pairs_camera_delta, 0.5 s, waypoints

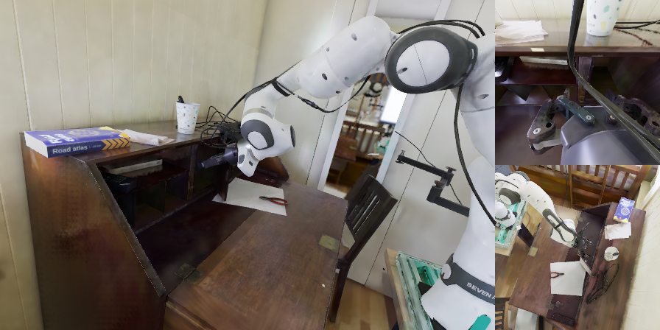R -155 -6 883, -85 23 47, 42 -23 88, 88. Camera 461, 17 -93 -32

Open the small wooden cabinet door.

position x=+29 y=-10 z=+54 rotation rx=-0.5 ry=+1.3 rz=+0.1
